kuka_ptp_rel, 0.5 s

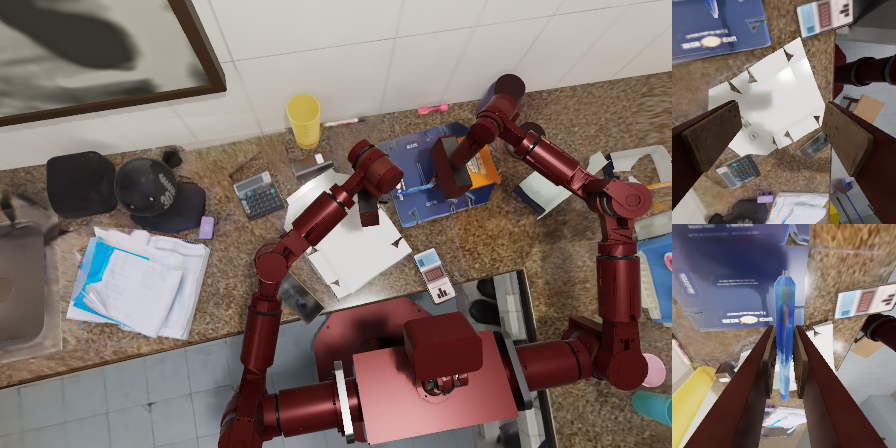R joints 28 85 -15 -49 121 87 128, 483 -166 210, -7 17 -98, -100 -7 6, 10. L joints -35 110 2 -35 -122 103 36, 426 33 268, -18 -10 -98, -98 9 17, 63. Camera 164 163 1345, 22 -4 -98, -17 -99 0

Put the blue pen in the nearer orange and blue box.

R: PTP_REL {A1 -3.44, A2 -12.71, A3 -1.60, A4 3.59, A5 -7.58, A6 0.11, A7 -26.90}
R: GRIP(0.0)
L: GRIP(62.1)
